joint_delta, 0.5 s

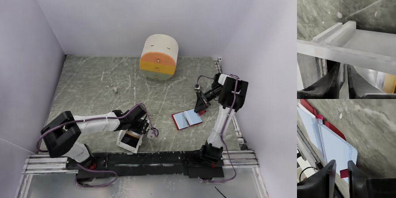R joints -18 137 94 -86 -39 -50, 291 -312 21, -25 76 -61, 18 -58 -80, 18. L joints -57 86 44 -19 7 59, 184 37 42, 15 -47 -87, -86 37 -36, 8. Camera -175 35 938, 51 -5 -86, -3 -100 4

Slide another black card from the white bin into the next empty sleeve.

R500500500500500500501 L509521522511498509501
